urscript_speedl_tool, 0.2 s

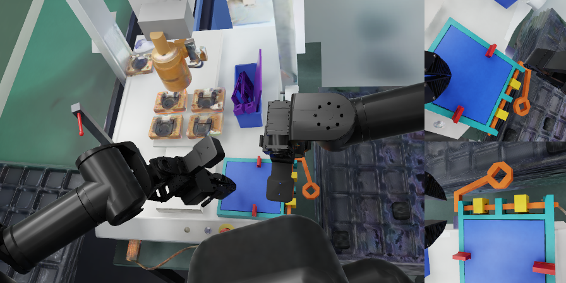R 22 876 442, 8 95 29, -98 3 17, 25. L -121 897 372, 52 83 20, 35 1 -94, 0. Camera 967, -15 86 48, 98 18 0

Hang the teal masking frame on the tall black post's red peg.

speedl(in_tool([-0.019, -0.238, 0.038, 0.00, 0.00, 0.00]), a=5) # right
rq_move(185) # right
speedl(in_tool([0.061, 0.111, 0.006, -0.48, -0.69, 0.93]), a=5) # left
rq_move(219) # left
